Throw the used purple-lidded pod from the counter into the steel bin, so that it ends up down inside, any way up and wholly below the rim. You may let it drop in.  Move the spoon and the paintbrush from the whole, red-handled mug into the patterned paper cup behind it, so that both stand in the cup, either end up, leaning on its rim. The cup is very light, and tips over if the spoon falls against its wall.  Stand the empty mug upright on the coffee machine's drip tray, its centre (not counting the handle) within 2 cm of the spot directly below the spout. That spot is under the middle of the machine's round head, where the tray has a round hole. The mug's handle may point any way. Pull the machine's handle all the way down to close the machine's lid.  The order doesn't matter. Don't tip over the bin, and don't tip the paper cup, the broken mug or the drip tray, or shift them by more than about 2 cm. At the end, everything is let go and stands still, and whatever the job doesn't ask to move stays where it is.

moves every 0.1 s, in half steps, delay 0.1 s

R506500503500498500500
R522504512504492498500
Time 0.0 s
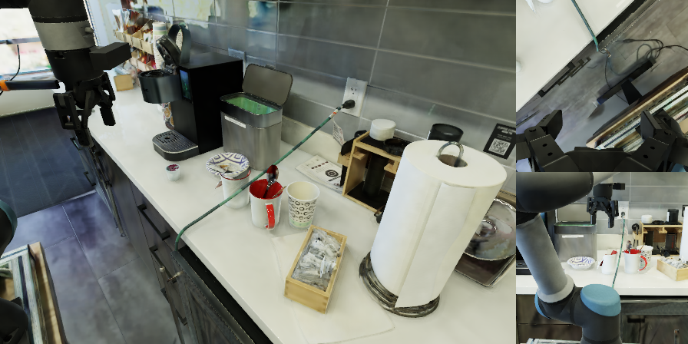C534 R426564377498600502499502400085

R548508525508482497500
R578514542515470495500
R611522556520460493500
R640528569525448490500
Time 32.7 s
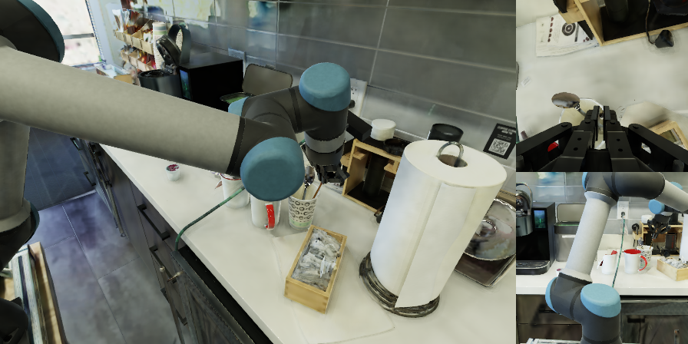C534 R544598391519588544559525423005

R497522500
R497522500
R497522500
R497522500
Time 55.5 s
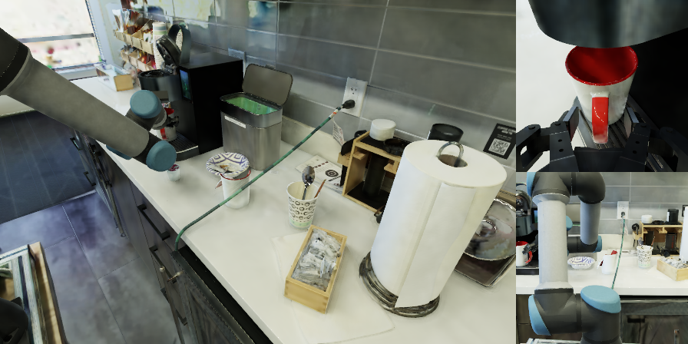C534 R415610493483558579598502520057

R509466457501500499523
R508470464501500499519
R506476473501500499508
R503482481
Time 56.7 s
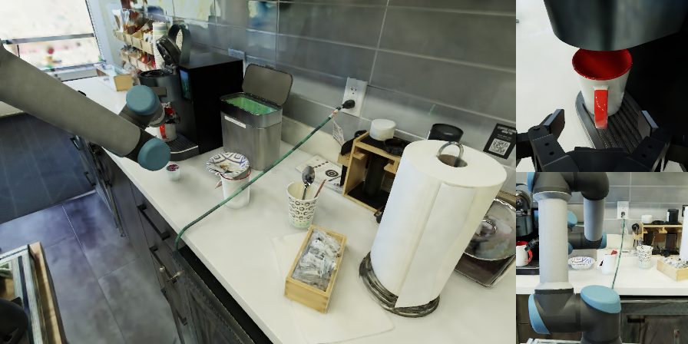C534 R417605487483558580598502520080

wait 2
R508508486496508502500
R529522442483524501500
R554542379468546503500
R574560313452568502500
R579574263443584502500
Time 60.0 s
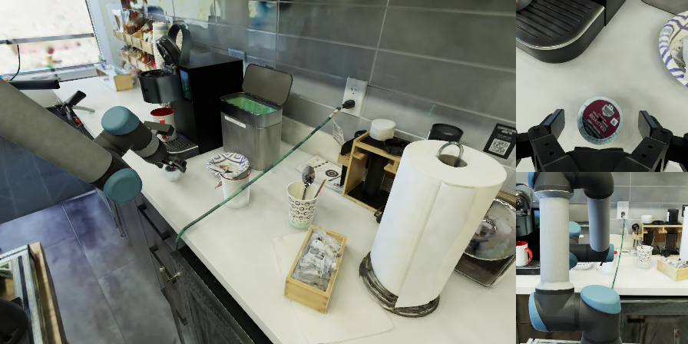C534 R433631452519582554595500468080

hold
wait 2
R499500499500500500460
R499500499500500500460
R500500500500500500460
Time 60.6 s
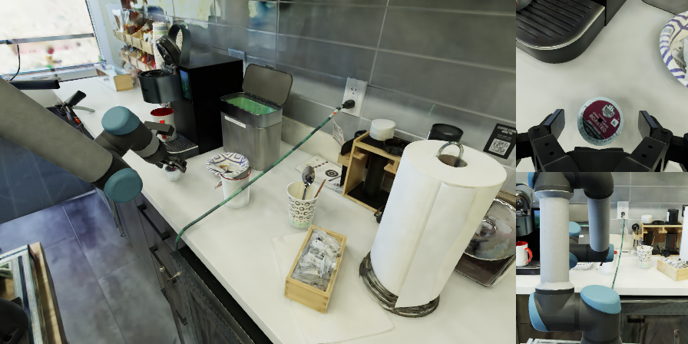C534 R432631453519582554595500468080

hold
R500498500500500500460
R500500500500500500460
R500500500500500500460
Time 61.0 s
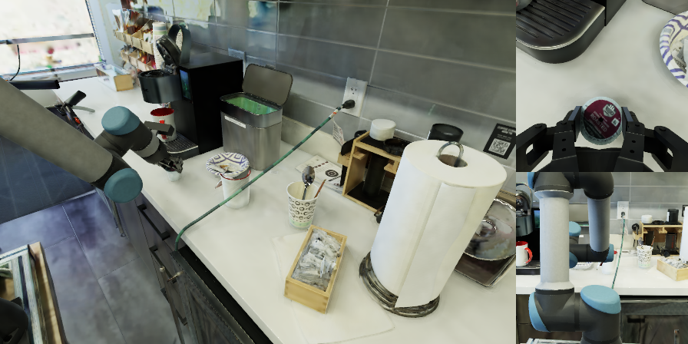C534 R432631453519582554595500468042

R499500499500500500460
R500500500500500500460
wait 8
R519470512503506500490
R567390542511518494490
R618276573522532488490
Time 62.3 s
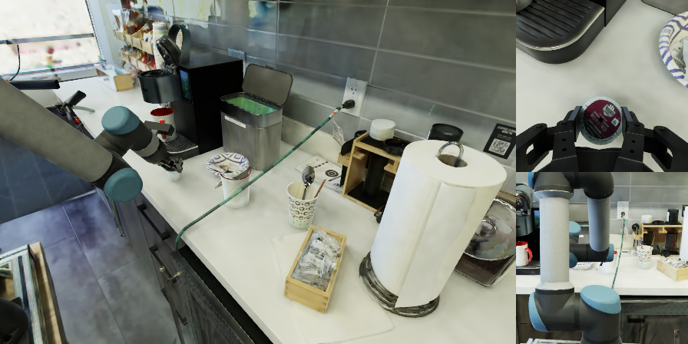C534 R433630453519582554595500467042

R609290567519530488490
R628204574528538485490
R591266551522530488490
R588222546528532487490
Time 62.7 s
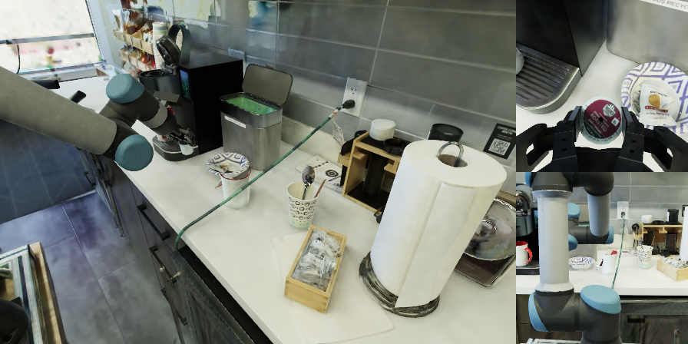C534 R448601462532575558589498454042

R559288530519524491490
R548304522518522492490
R530364511513514495490
R519410506508510497490
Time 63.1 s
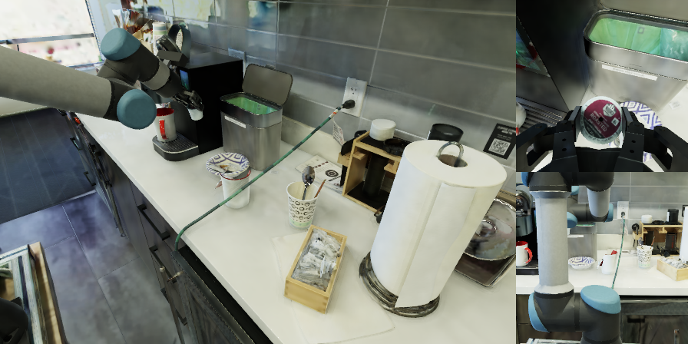C534 R455578465540570560584499446042

R510448504506506497490
R504472501
R501484501
R501490501
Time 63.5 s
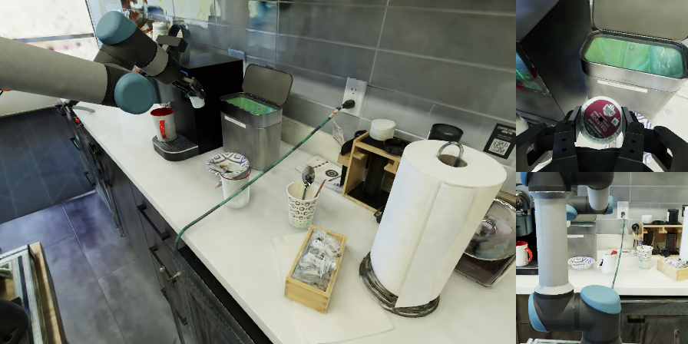C534 R457570466542568560582500443042

R501492501
R501494501
hold
hold
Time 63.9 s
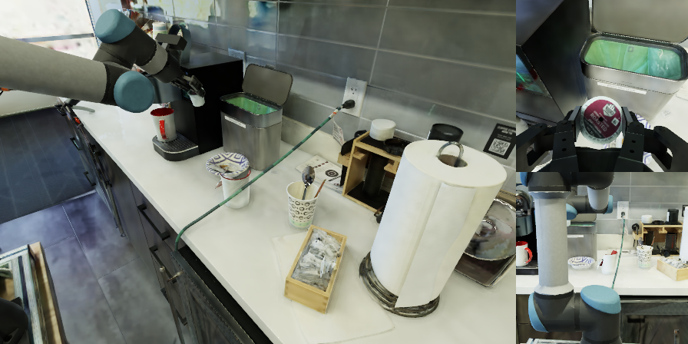C534 R457569466543567561582500443042

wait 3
R516498515501496501490
R563490550506488500490
R626484594510476498490
R688484629515466495490
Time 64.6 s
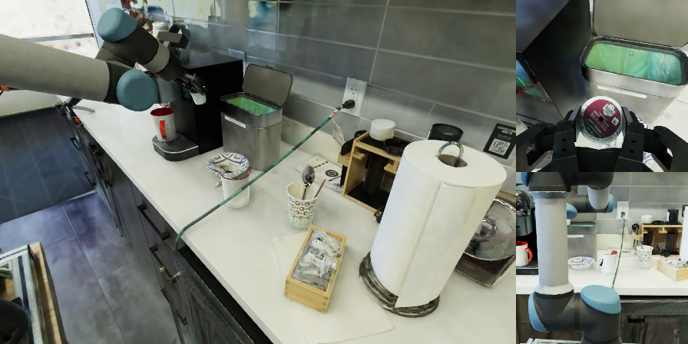C534 R459568468542566562583500444042

R666490612513472495490
R690498612515468492490
R688506599517470491490
R665512581514474491490
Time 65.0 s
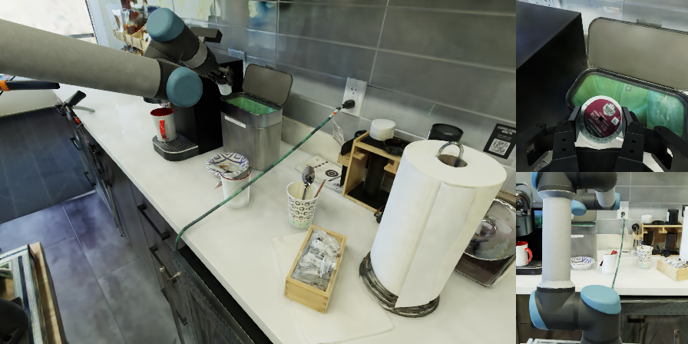C534 R479565483535561571589501455042

R623514556510480493490
R579514532506488497490
R543514515501494499490
R524512506
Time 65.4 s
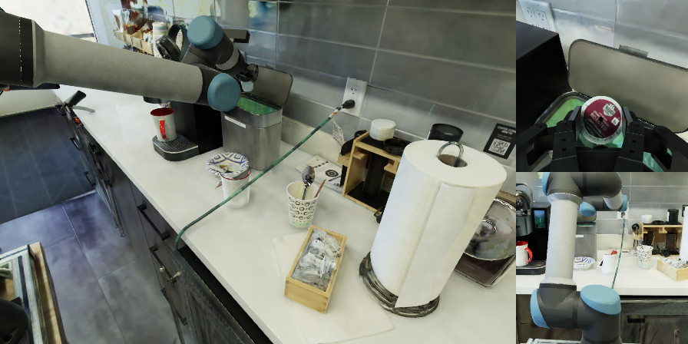C534 R496565491530556577593500464042

R513512501
R508512500
R506510500
R503508500
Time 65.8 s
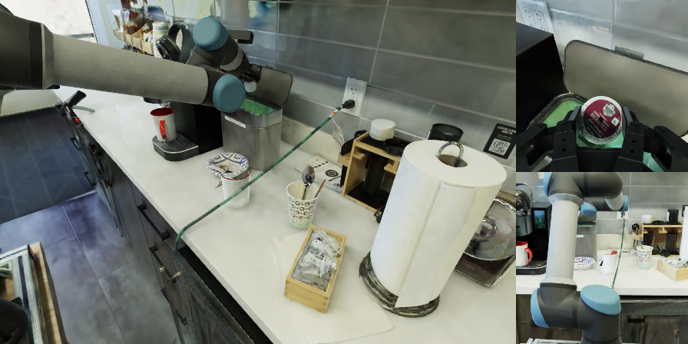C534 R497566491530556577593499464042

R501506499
hold
hold
hold
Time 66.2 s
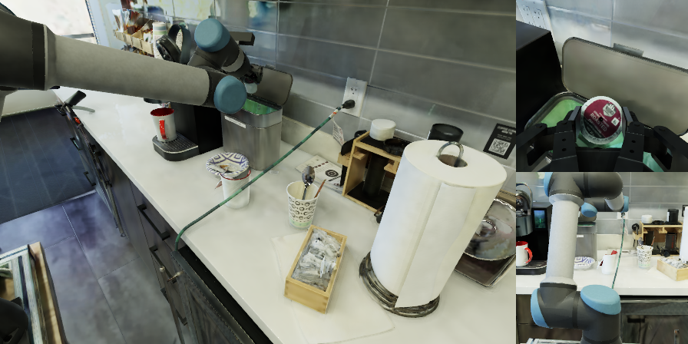C534 R498567491530556577593500464042

hold
R497498500500500500518
R497496500500500500518
R496484502500500500518
R492472503500500500518
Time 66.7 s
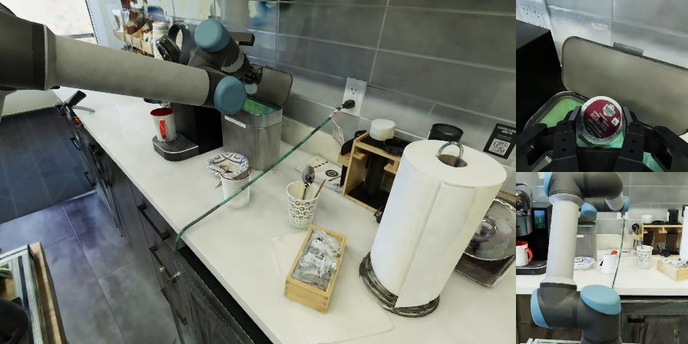C534 R498567491530557577593500464043

R487462505501500499517
R486452506
R486450506
R487458505
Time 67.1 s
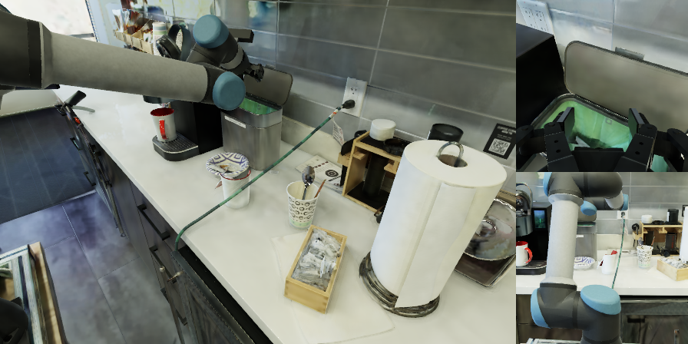C534 R497565491530557577593500464059

R490468505
R494476503
R494482503
R497486503
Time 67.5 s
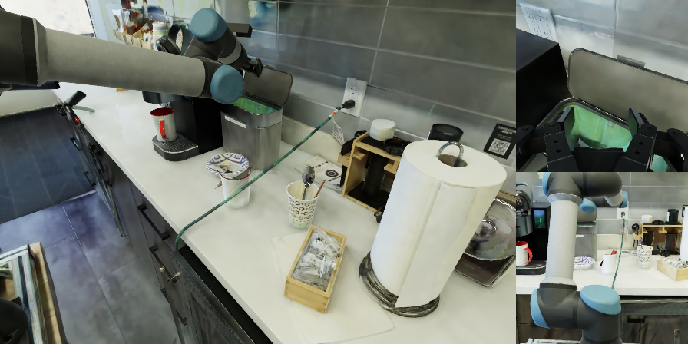C534 R496561492530556577593500464059

R497488503
R497490503
R499492501
R499496501
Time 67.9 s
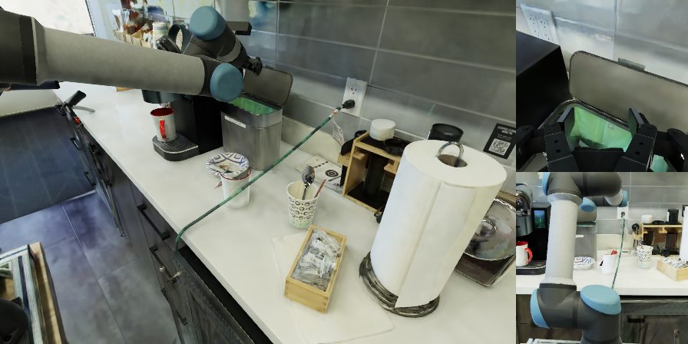C534 R496560492530556577593500464059

R500498500
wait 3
R499500501500500503500
R496496510506500505500
R490486523512500511500
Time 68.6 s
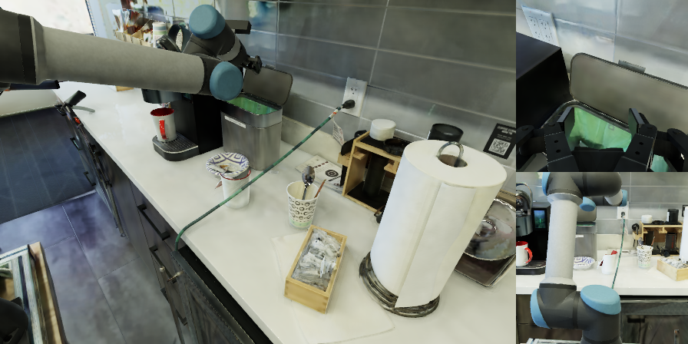C534 R495560492530556577593500464059

R482476540521502519500
R473468559528502526500
R462460574534502534500
R453454584541500541500
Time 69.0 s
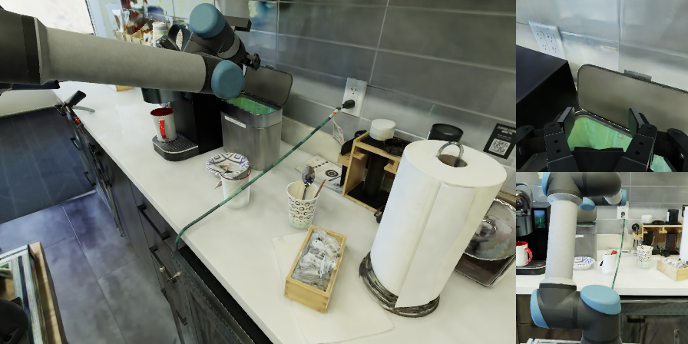C534 R493555497526551582593510464059

R442448593545498549500
R431444596546494553500
R421442595546490559500
R412442593545486563500
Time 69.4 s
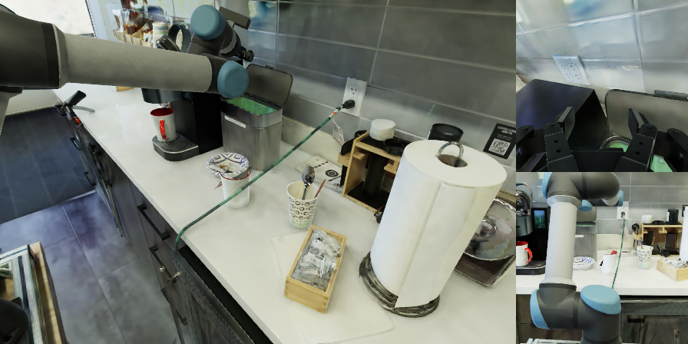C534 R486548508517538591588535469059

R403446588543482566500
R397450582537480566500
R394454574533476565500
R395462564528474564500
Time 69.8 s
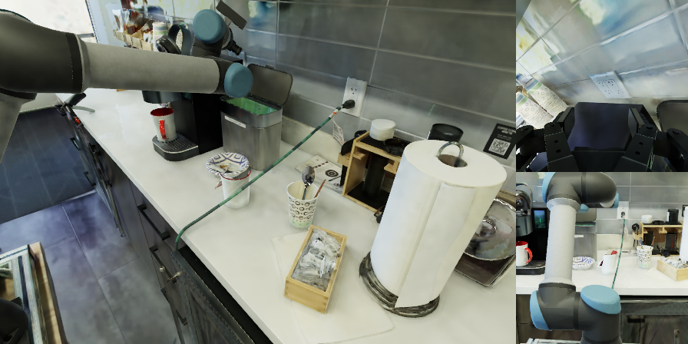C534 R474540518502524597577562483059

R396468554522472561500
R401476545517472556500
R410484536514474550500
R421490528510476542500
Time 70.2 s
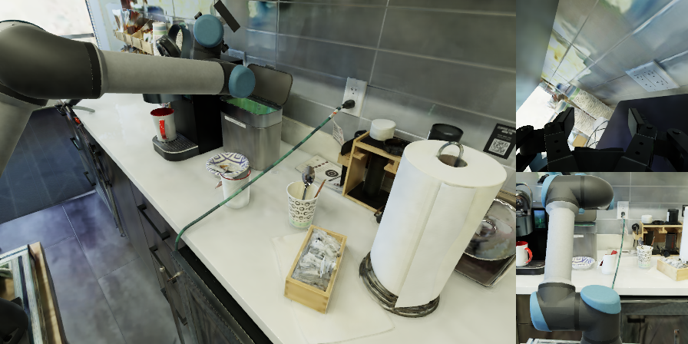C534 R463535524488514598562578497059

R436496520507480534500
R454500515504484525500
R472504510502490515500
R483508506500494508500
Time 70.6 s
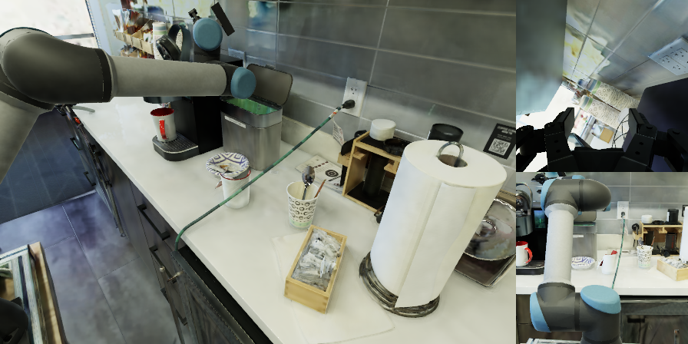C534 R455533527478508597550587504059

R493510505
R497510503
R500512503
R500512503
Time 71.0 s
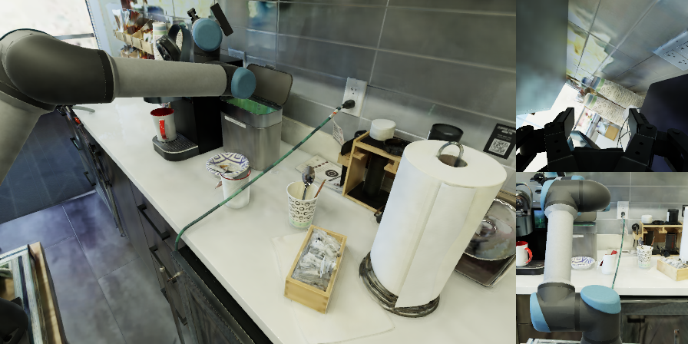C534 R453533527476507597548588506059

R500510503
R500508503
R501506501
hold
